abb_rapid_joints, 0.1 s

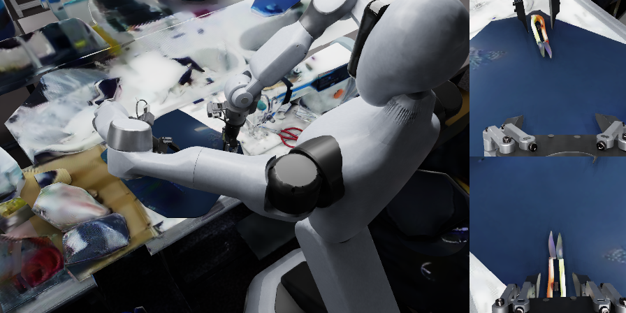R joints -131 -90 77 92 123 -39 3, 418 96 34, 6 16 -99, 93 -38 0, 41. L joints 153 50 -86 -52 -49 -38 77, 484 241 26, -34 -51 -79, -83 56 0, 90. Camera -267 528 1046, 52 -35 -78, -56 -83 0
T_ROB_R: MoveAbsJ [-130.9,-90.0,76.6,91.5,122.8,-39.1,2.6], vmax, fine, tool0;
T_ROB_R: g_MoveTo 40.7;
T_ROB_L: MoveAbsJ [153.1,49.7,-85.9,-52.2,-48.6,-37.8,77.2], vmax, fine, tool0;
T_ROB_L: g_MoveTo 89.8;

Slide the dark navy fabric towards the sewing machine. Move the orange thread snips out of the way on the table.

T_ROB_R: MoveAbsJ [-132.1,-90.5,76.1,90.8,122.4,-38.5,2.6], vmax, fine, tool0;
T_ROB_R: g_MoveTo 40.0;
T_ROB_L: MoveAbsJ [154.6,50.5,-85.8,-50.8,-48.3,-38.6,76.4], vmax, fine, tool0;
